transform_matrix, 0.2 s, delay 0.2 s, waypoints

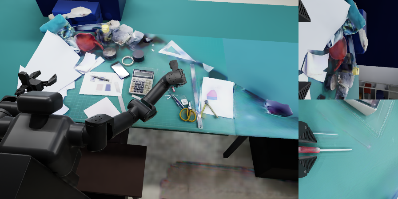R 584 -574 22, 39 16 -91, 37 -93 0, 26. L 481 223 200, 95 -17 -28, -16 -99 3, 108. Camera -351 -492 1257, 54 5 -84, 9 -100 0
right matrix: 0.841 0.375 0.390 0.584 0.338 -0.927 0.161 -0.574 0.422 -0.003 -0.906 0.022; gripper: 0.026
left matrix: 0.277 -0.165 0.947 0.481 -0.022 -0.986 -0.165 0.223 0.961 0.025 -0.277 0.200; gripper: 0.108

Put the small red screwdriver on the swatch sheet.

right matrix: 0.833 0.383 0.400 0.585 0.350 -0.924 0.157 -0.574 0.429 0.009 -0.903 0.018; gripper: 0.027
